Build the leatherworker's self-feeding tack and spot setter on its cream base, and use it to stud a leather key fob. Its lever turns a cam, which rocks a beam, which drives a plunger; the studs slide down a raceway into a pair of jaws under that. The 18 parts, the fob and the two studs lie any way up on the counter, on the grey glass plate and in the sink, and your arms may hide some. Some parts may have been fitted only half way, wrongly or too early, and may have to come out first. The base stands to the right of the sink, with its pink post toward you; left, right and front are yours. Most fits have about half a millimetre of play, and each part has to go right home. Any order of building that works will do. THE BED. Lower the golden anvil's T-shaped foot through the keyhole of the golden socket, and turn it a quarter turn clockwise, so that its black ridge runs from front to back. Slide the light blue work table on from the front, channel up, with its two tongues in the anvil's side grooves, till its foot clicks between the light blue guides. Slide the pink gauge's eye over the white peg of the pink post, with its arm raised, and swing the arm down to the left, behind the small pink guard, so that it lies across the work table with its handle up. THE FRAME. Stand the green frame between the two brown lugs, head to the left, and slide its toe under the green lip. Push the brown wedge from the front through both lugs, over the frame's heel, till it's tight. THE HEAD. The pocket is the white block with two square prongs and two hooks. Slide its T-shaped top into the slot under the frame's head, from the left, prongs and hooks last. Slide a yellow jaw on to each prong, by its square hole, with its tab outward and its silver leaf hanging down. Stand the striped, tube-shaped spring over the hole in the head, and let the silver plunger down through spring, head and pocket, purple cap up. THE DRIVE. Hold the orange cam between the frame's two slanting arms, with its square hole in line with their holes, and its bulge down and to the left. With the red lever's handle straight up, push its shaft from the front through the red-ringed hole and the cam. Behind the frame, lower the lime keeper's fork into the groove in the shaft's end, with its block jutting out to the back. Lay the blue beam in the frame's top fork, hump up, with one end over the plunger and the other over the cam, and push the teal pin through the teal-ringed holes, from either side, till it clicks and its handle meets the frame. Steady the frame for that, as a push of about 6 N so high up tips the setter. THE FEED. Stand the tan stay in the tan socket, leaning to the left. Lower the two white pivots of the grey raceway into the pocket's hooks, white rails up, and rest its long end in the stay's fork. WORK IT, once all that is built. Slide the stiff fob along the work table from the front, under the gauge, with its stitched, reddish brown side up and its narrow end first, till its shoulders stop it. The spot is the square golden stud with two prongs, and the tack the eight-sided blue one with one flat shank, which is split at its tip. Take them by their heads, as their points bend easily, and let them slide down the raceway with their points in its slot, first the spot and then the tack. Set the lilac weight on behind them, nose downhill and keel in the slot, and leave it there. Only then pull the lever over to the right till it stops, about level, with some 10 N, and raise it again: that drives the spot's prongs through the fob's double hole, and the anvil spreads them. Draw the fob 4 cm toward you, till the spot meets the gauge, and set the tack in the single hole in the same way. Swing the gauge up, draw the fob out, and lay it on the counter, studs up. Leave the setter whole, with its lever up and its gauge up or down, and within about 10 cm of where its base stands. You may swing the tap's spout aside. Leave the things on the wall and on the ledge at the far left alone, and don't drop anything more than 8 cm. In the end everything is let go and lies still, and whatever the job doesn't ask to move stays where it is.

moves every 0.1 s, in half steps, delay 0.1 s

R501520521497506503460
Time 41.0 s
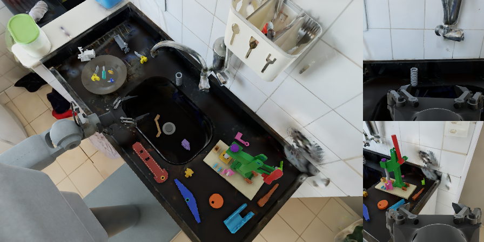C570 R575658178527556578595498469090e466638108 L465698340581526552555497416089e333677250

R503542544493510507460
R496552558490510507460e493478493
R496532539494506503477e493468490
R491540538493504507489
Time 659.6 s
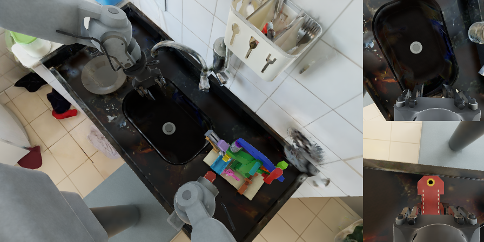C570 R509716248500600497425502566038e541590179 L484671334528596492590476536041e379565344

R549480468503534500490
R549492471503534500490
R548510466503536500490
R548520466503534500490
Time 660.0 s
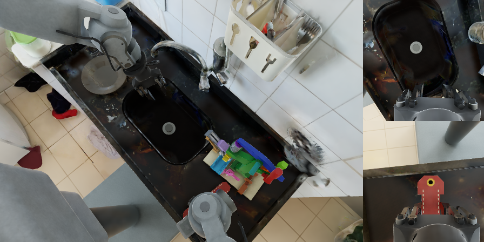C570 R517714242500600498441501581038e539591167 L484671334528596492590476536041e379565344

R542528466500532500490
R538528473500526500490
R526526478501520501490
R516518485501514501490
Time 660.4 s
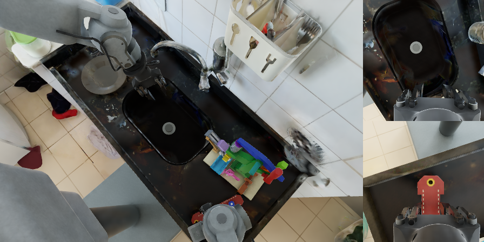C570 R525718236500600499458501591038e537595159 L484671334528596492590476536041e379565344

R515514486500512500490
R515512489500510500490
R515512489500510500490
R513510491500508500490
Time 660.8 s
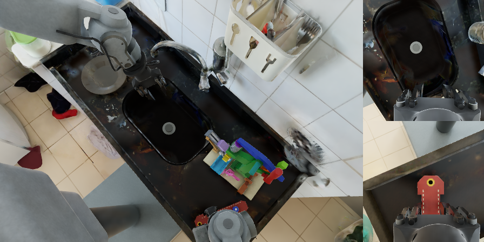C570 R528721234500600499466500594038e536597156 L484671334528596492590476536041e379565344

R509508492500508500490
R509508492500508500490
R507508493501506501490
R507508493501506501490
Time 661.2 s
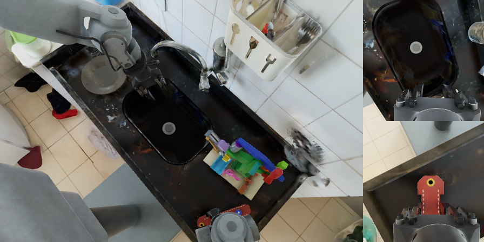C570 R530722233500600500471500596038e536597154 L484671334528596492590476536041e379565344

R507506493
R504504496
hold
hold
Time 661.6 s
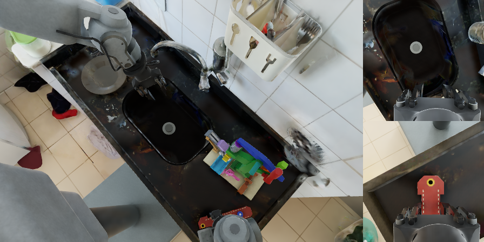C570 R531723232500600500473500596038e535598153 L484671334528596492590476536041e379565344

hold
R500512500
R500520500499500501490
R499518499
R500514500
R500514500
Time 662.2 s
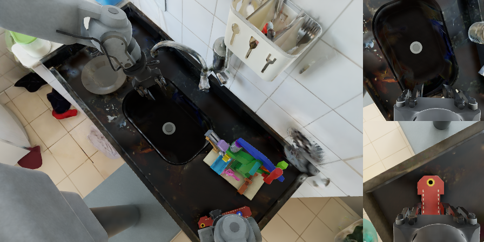C570 R531726232499600500473500596038e536598155 L484671334528596492590476536041e379565344

R501514499
R499512499
R500508500500500503490
R500508500
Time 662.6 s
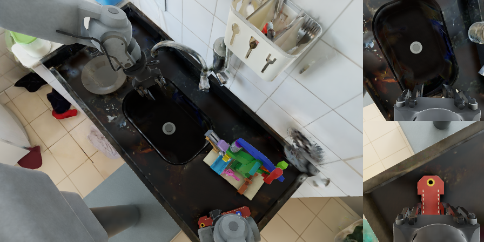C570 R531728232499600500473500596038e537599156 L484671334528596492590476536041e379565344

R501510501
R499506501
hold
hold
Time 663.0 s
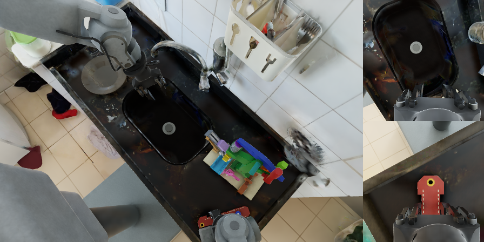C570 R531729232498600500473500596038e537599157 L484671334528596492590476536041e379565344

hold
hold
R500500500499500499515
R500500500499500499515
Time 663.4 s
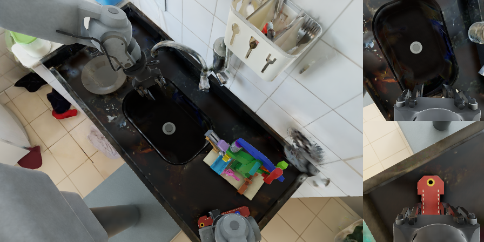C570 R531729232498600500473500596039e537599157 L484671334528596492590476536041e379565344

R499500499500500500513
R499500499500500500505
hold
hold
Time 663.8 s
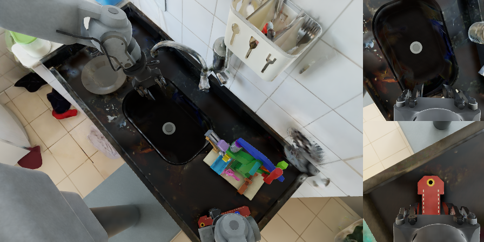C570 R531729232498600499473500596052e537599157 L484671334528596492590476536041e379565344

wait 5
R500486500
R500472500
R501450504
R503434506
R504424510
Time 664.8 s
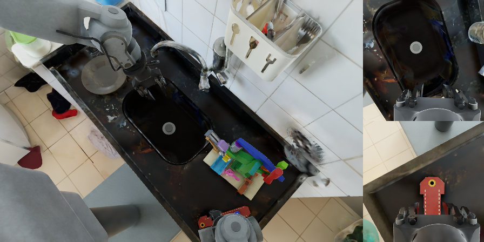C570 R531723231498600498473502596052e535598154 L484671334528596492590476536041e379565344

R503422509
R504452507
R504480507
hold
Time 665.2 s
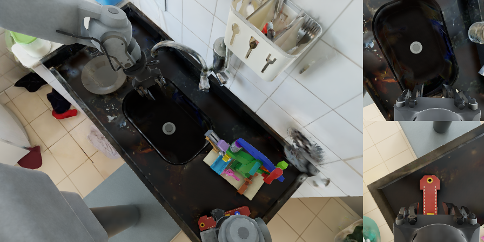C570 R532712232499600499473501596052e533597149 L484671334528596492590476536041e379565344

hold
hold
hold
R498516527510504496460
R494532552517508492460
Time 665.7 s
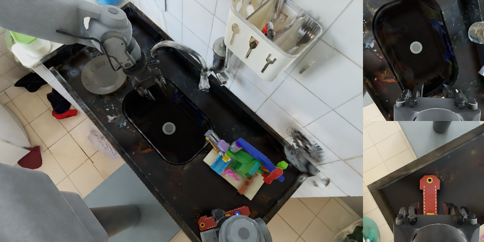C570 R532712233499600501474499596047e533597149 L484671334528596492590476536041e379565344

R485544557516508491460
R487528533509502495477
R489524535512504495491
R496526558520510489500
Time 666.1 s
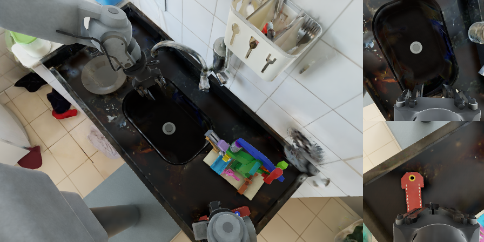C570 R531718243505599512479490597000e535598154 L484671334528596492590476536041e379565344

R490526551517508492500
R490522551520508492500
R498516562527512488500
R498510559529514487500
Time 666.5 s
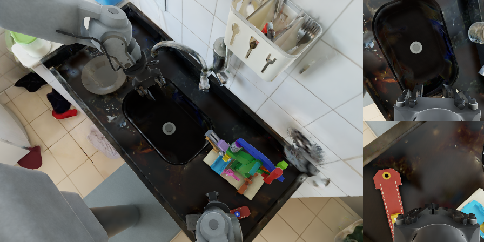C570 R532721255515595527486475596000e537600158 L484671334528596492590476536041e379565344

R499506552529516487500
R507496543529516487500
R510492534527516488500
R519482526527518488500
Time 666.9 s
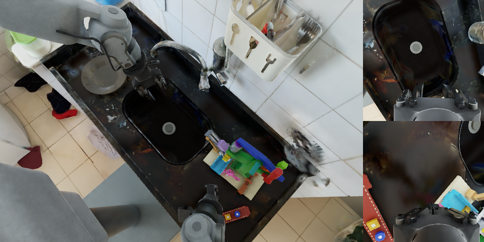C570 R535720266529585544494456590000e538605159 L484671334528596492590476536041e379565344

R522476518527520485500e494540481
R528470510527520485500e467596429
R525472501526520487500
R523490484516518494500e448598423
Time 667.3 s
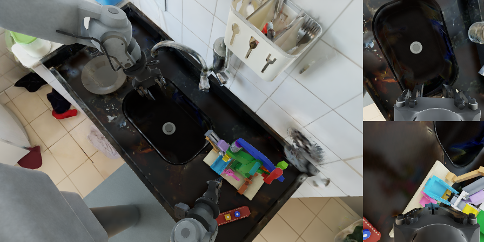C570 R540713272543571556497440580000e536615154 L484671334528596492590476536041e379565344

R518498481507514496500e462558450
R512506478501508499500e478524471
R501510486e495500491
R502504496
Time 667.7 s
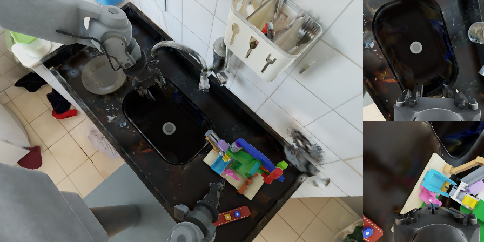C570 R542712270548568556501436577000e530627146 L484671334528596492590476536041e379565344

hold
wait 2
R508506506
R514510515
R515510519
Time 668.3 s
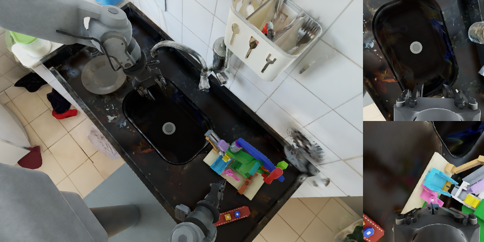C570 R543713270548568556501436577000e530627146 L484671334528596492590476536041e379565344

R511506517e497524506
R508504514e496524501
R500508506
R501506507
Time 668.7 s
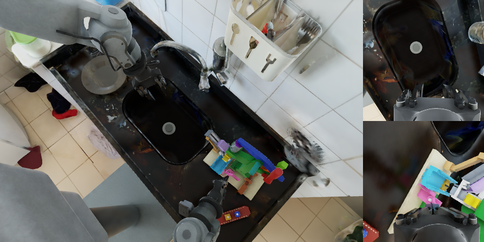C570 R546714273548567556501436577000e530630147 L484671334528596492590476536041e379565344

R505502509
R504500507
R505498509
R505500512e494520500
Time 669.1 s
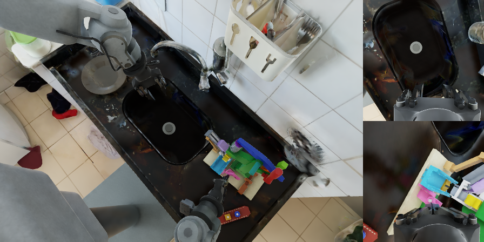C570 R546715274548568556501436577000e530631148 L484671334528596492590476536041e379565344

R505500509e492522497
R500500506
R501498504
R501496504
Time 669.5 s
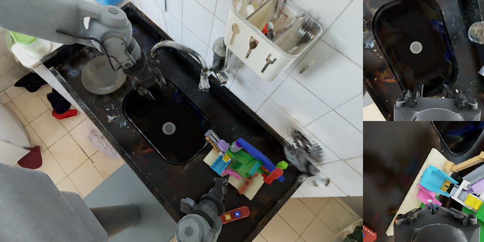C570 R547715274548568555501436577000e529633147 L484671334528596492590476536041e379565344

R501496504
R501496504
R501498504
R501498504
R501496504
R501496504
R501496504
R501496504
R501496504
R501496504
R489494491
R475492479
R450508475
R432528476
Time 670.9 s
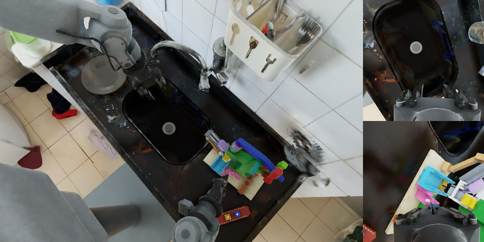C570 R544713273549566557500435576000e529633146 L484671334528596492590476536041e379565344

R438530484
R455536501e473560498
R473540515e480562511
R471542519
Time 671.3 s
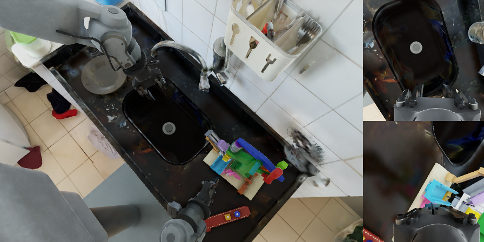C570 R536717273549566557499435576000e525641146 L484671334528596492590476536041e379565344

R475536515
R483528513
R487522507e477538499
R494514505e473538495
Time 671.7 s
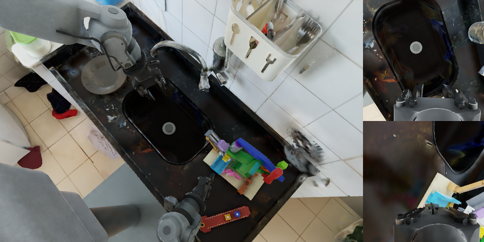C570 R534722277549566557500435576000e524648149 L484671334528596492590476536041e379565344

R499514501
R503512503
R503510503
R503508506e477528496
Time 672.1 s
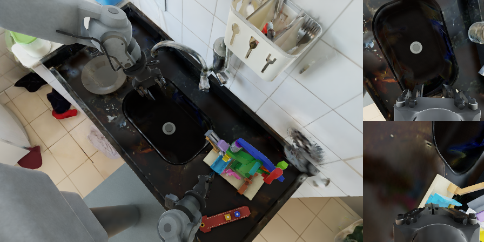C570 R534724278548567556500436576000e520653148 L484671334528596492590476536041e379565344

R504504507e472532493
R503506503
R504502502
hold
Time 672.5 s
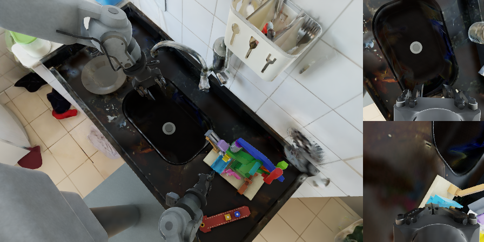C570 R534724279548568556501436577000e517657148 L484671334528596492590476536041e379565344

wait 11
R493490487
R483482475
R473470468
R469462463e481488465
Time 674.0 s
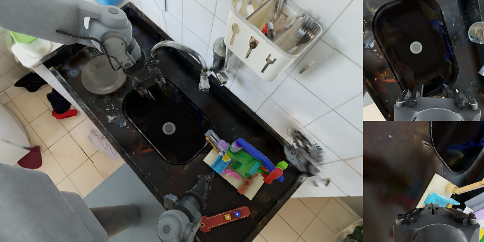C570 R533721277549567556501435576000e517655146 L484671334528596492590476536041e379565344

R470454465e479488462
R467456465
R478476477
R491492487
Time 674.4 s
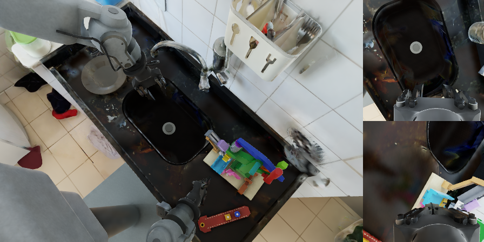C570 R528712272548567556500435576000e515652141 L484671334528596492590476536041e379565344

R497504491
R497504494
R496504496
R496504496
R496504496
R497504497
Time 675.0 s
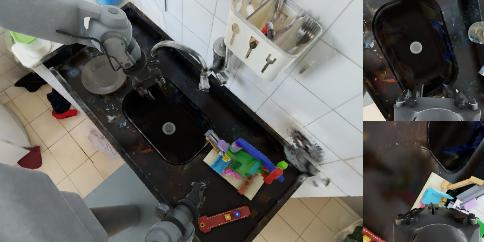C570 R528712271548567556500436576000e515651140 L484671334528596492590476536041e379565344

R497502497
hold
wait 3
R500472500500500500540
R500442500500500500540
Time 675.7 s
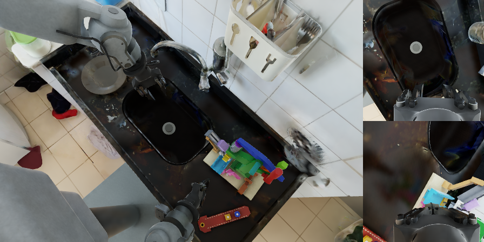C570 R527712270548568556501436577003e515651140 L484671334528596492590476536041e379565344

R504446507503500497540
R504474507503500497533e496506498
R503494503501500499520e492510497
R500498503501500501510
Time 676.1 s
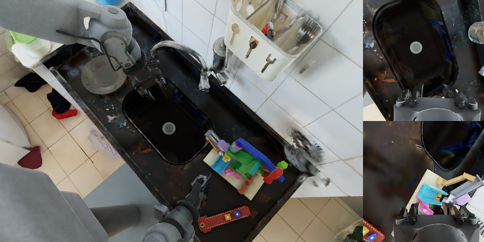C570 R527705270548568556501436577053e516650140 L484671334528596492590476536041e379565344

hold
R501496504
hold
hold
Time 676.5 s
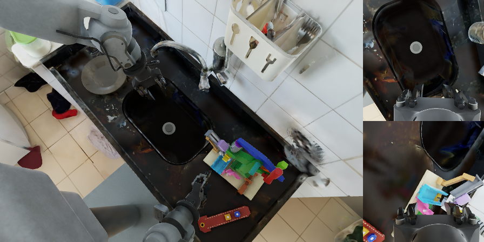C570 R527705270548568556501436577059e515650139 L484671334528596492590476536041e379565344

hold
hold
hold
hold
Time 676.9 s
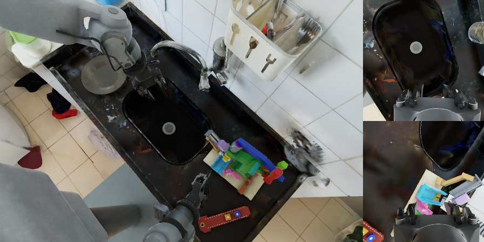C570 R527705271548567556501436577059e515650139 L484671334528596492590476536041e379565344

hold
hold
hold
hold
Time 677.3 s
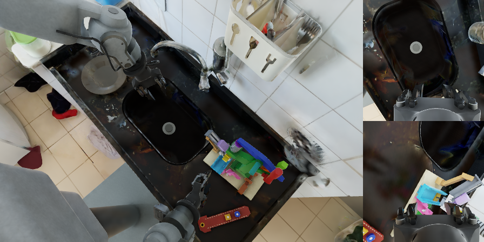C570 R527705271548567556501436577059e515650139 L484671334528596492590476536041e379565344

hold
hold
hold
hold
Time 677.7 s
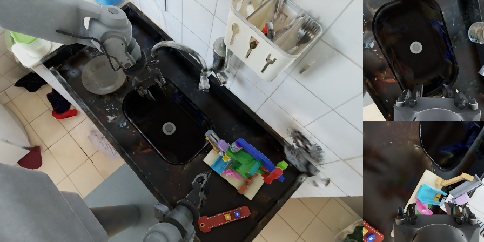C570 R527705271548567556501436577059e515650139 L484671334528596492590476536041e379565344

done
